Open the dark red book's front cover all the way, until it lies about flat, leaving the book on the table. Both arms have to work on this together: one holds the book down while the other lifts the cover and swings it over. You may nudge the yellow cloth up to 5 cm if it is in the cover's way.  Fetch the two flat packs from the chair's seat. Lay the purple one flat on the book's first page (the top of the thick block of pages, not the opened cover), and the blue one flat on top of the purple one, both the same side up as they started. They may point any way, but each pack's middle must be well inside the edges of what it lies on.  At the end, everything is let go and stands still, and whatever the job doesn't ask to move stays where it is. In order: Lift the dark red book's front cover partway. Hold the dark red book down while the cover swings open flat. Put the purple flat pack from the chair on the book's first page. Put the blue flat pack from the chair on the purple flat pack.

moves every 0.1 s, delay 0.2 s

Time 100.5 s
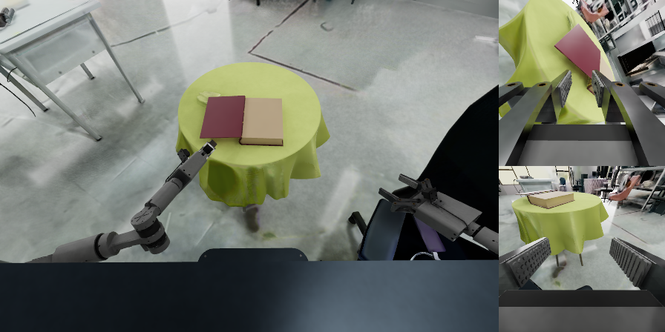C559 R606653325451538579585500553081e624606192 L465645355526542587565426516030e377625254 E500558

R512505492
R512505492498500499500
R513505492
R512505492499500499500
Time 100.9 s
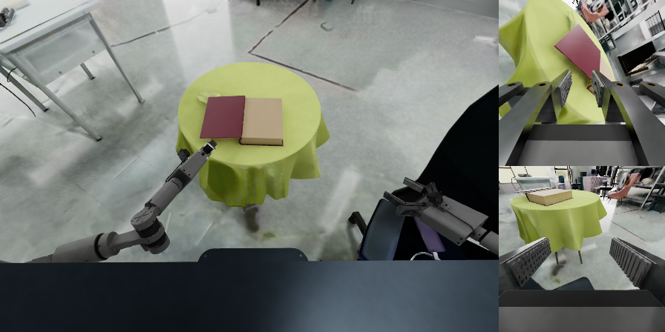C559 R610655322452539578585500552081e625605191 L465645355526542587565426516030e377625254 E500558

R512505492498501499500
R512505493
R508503496
R508503496499500499500
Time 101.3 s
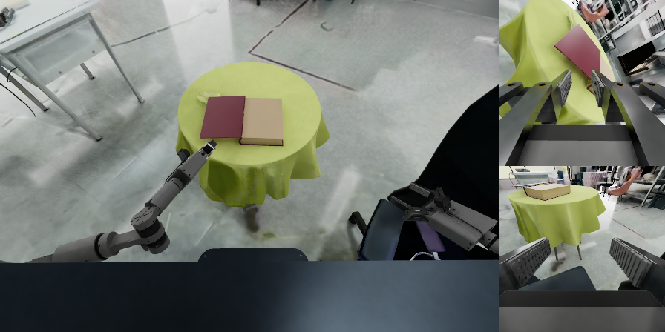C559 R614657319453541578586501551081e627603190 L465645355526542587565426516030e377625254 E500558

R510504493
R512505492498500499500e500500499
R512505492
R512505493499500498500
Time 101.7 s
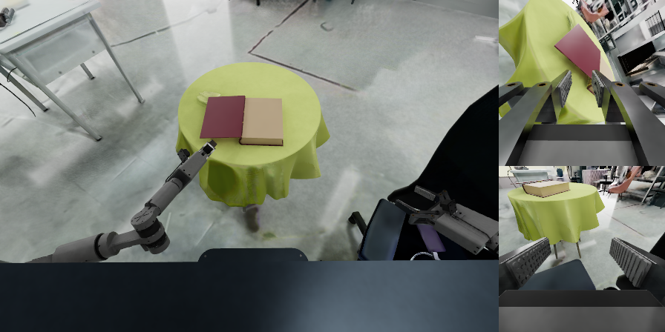C559 R618658317453543577585501552081e628602189 L465645355526542587565426516030e377625254 E500558

R512505493498500498500
R512505493
R512505492498500499500
R508503495
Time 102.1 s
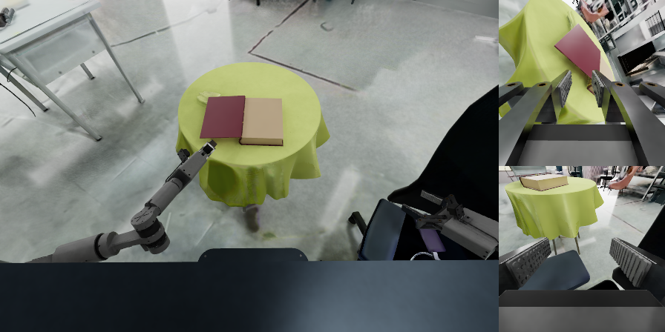C559 R623660314454546576586501552081e629601189 L465645355526542587565426516030e377625254 E500558

R508503496
R510505494499500499500
R512506492
R512505493498500499500e500501500
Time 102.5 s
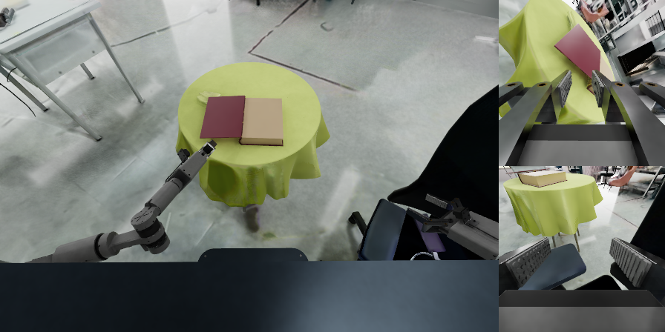C559 R627661311454548575586501552081e631600188 L465645355526542587565426516030e377625254 E500558

R512505493
R513505493499501499500
R512505493498501499500
R512505493
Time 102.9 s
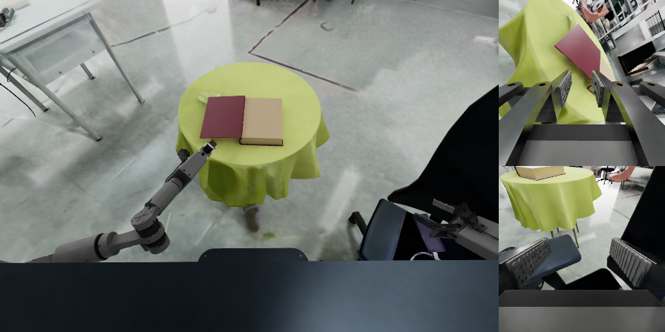C559 R632663308455550574586501551081e632600188 L465645355526542587565426516030e377625254 E500558

R508503496
R507504495499500499500
R510505494498500498500
R512506493
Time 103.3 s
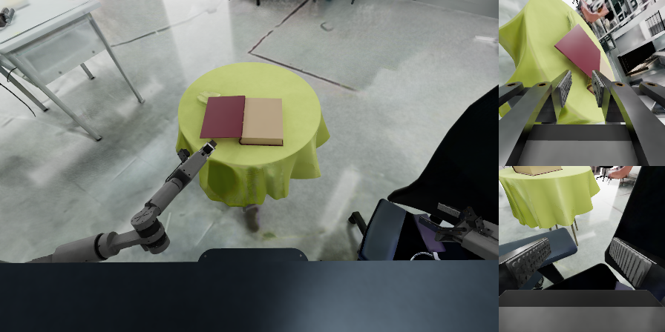C559 R635665306456552573586501551081e633599188 L465645355526542587565426516030e377625254 E500558

R512506493499501499500
R512506493498501499500
R511505493
R512506493498501499500e499503502
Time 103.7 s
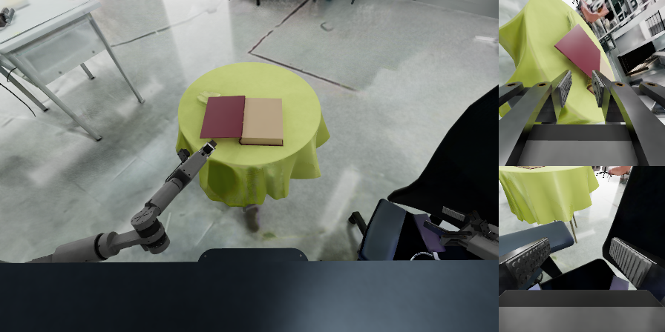C559 R640667303457554572586501550081e634598188 L465645355526542587565426516030e377625254 E500558

R512506493e498503502
R508503496
R507504496499501499500
R509506494
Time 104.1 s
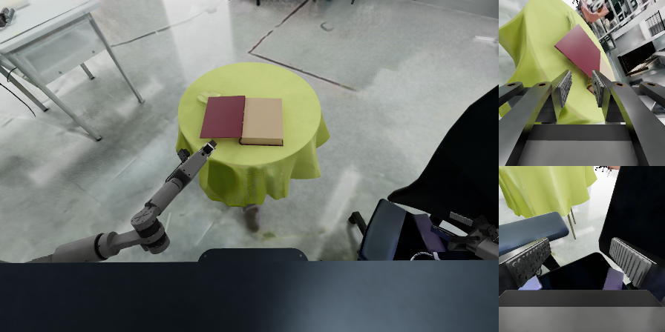C559 R645669300459557572587501549081e635598189 L465645355526542587565426516030e377625254 E500558

R511507494498501499500
R512508494498502499500
R511507493498502499500
R511508493
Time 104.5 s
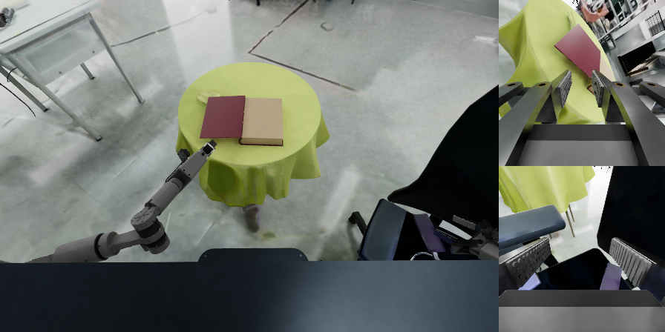C559 R648671298460558571588501548081e636598189 L465645355526542587565426516030e377625254 E500558

R511508494499501499500e499504503
R512507494498502499500e498505503
R507504497
R506505497
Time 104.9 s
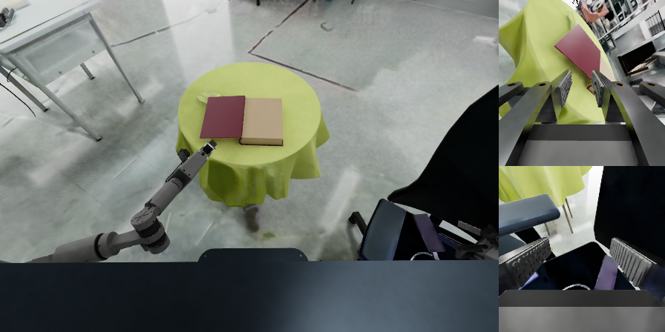C559 R653675295463561570589500546081e636598189 L465645355526542587565426516030e377625254 E500558

R509508496499502499500
R510510495498503499500
R509509494498502499500
R510509494498502499500
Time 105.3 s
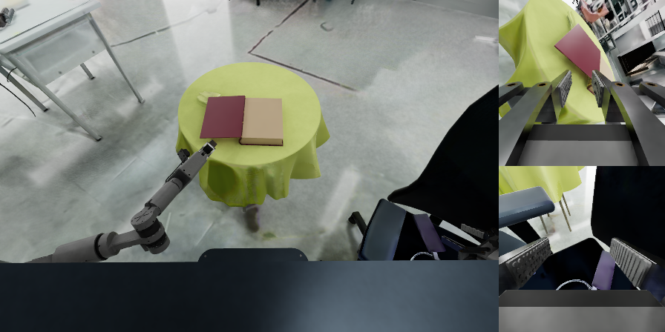C559 R657677294465562570590500544081e636599190 L465645355526542587565426516030e377625254 E500558

R511509495499503499500
R510509495499503499500
R510510495498503500500
R506506497
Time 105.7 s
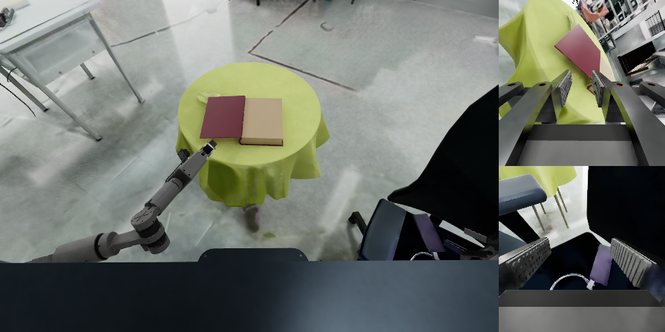C559 R661681291469565570591500540081e636599190 L465645355526542587565426516030e377625254 E500558

R505506498499502499500
R507510497499503499500
R508512496499503500500
R508512496499504500500
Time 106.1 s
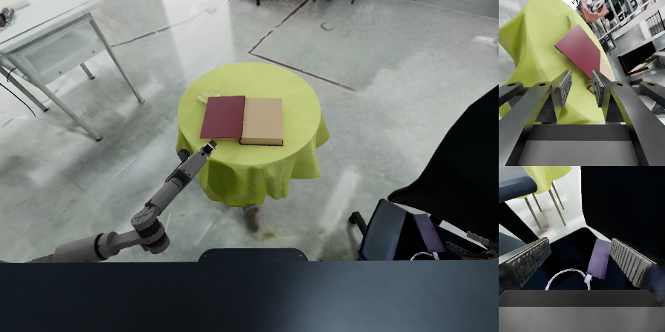C559 R664684290472566570593500537081e635600191 L465645355526542587565426516030e377625254 E500558

R508512496498504499500
R508512496498504499500
R508511496499504500500
R508511496499504500500
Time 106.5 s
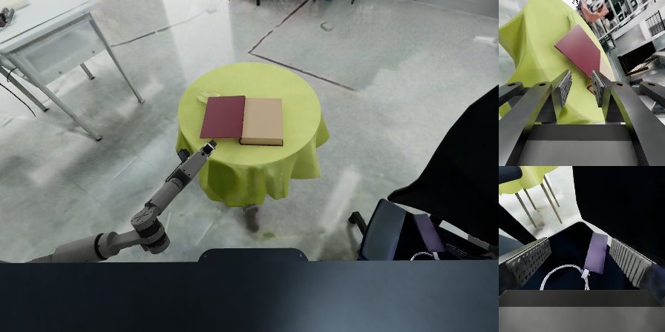C559 R668689288477568570595500532081e634601192 L465645355526542587565426516030e377625254 E500558

R505507498
R504508499499502499500
R506511498499504499500
R506513498499505500500
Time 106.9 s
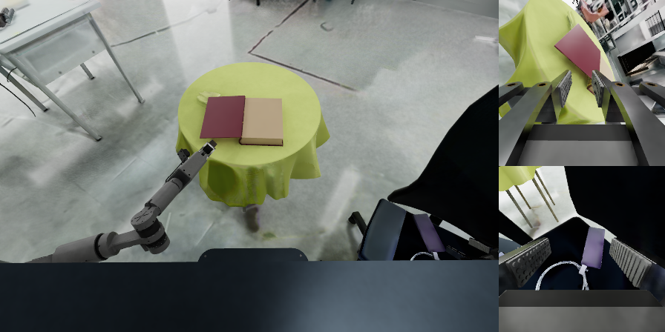C559 R670692287480569570596500528081e634603193 L465645355526542587565426516030e377625254 E500558

R506513498498505500500
R506513498498504500500
R506513497499504500500e493509506
R506513497499505500500e492509506
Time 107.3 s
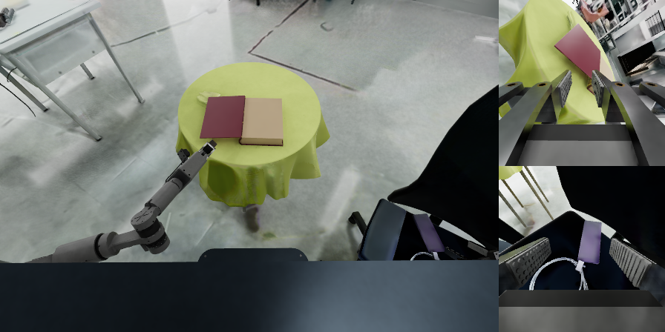C559 R673698286485571569598500521081e632605194 L465645355526542587565426516030e377625254 E500558

R506512498499505500500
R504508499
R503507500499502500500
R503508501
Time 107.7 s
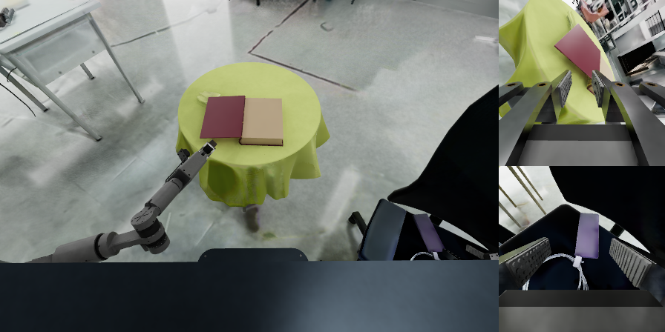C559 R675703285489572569599501515081e630608196 L465645355526542587565426516030e377625254 E500558

R503509501500502500500
R503509501500503499500
R502508501
R502507501499502500500
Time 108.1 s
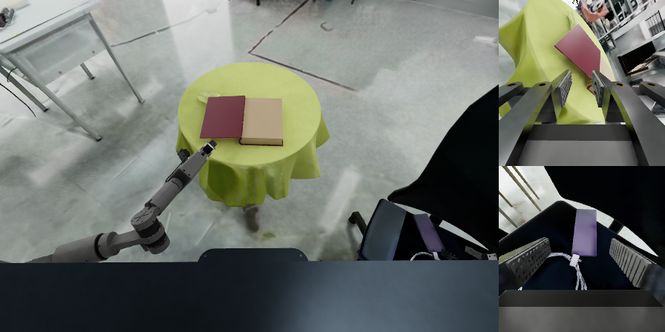C559 R677706286492572569599500512081e629609198 L465645355526542587565426516030e377625254 E500558

R503506500
R502505501
R502505500500501500500
R501505501
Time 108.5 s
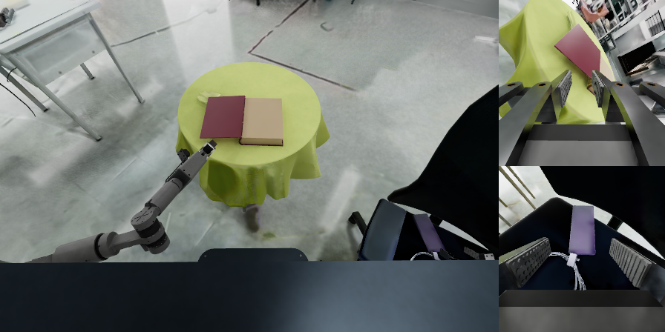C559 R678709285493573568600500509081e629610199 L465645355526542587565426516030e377625254 E500558

R502505500499502500500
R502504500
R501504501
R502505501500501500500
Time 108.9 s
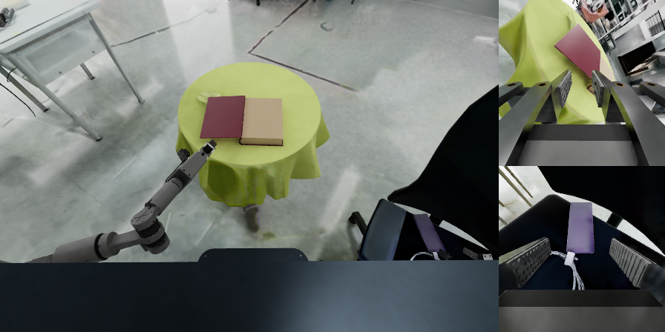C559 R679710286495574567600500507081e629611200 L465645355526542587565426516030e377625254 E500558

R502505500
R502504500500501500500
R502504501500502500500
R502505501
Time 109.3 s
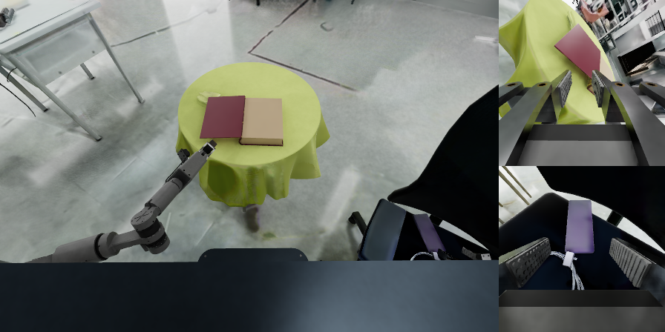C559 R679712286495574567600500506081e629612202 L465645355526542587565426516030e377625254 E500558

R501504500
hold
hold
hold
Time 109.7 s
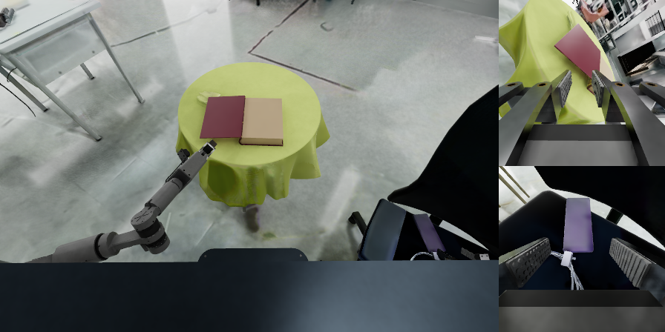C559 R680714286496574567600500505081e628613203 L465645355526542587565426516030e377625254 E500558

hold
R499501502
R499502503
R498503503
R498503504
R498503503
R498503503499499500500
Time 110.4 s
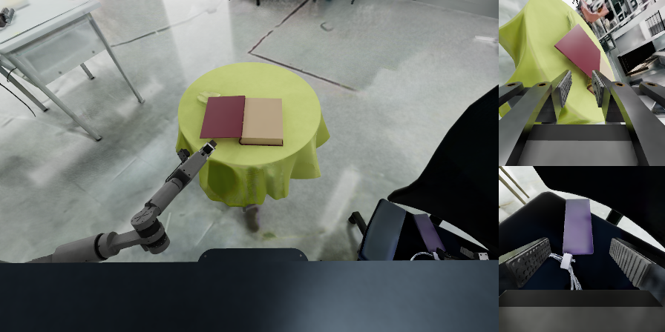C559 R679714288497573568600500505081e628613203 L465645355526542587565426516030e377625254 E500558

R498503503
R499503504
R499504504
R499504504
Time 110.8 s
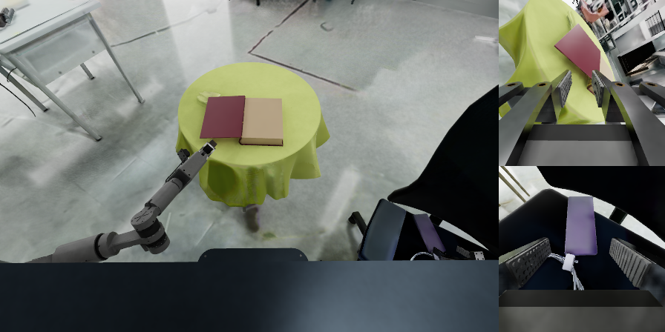C559 R678715289496574567600500506081e628614204 L465645355526542587565426516030e377625254 E500558

R499503503
R499503503
R499503503
R499503504
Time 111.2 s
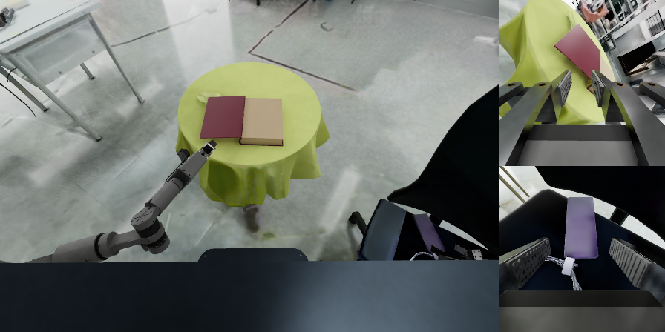C559 R678717290496574567600501505081e628614206 L465645355526542587565426516030e377625254 E500558

R499504503
R499504503500499500500
R500504503
R500504503
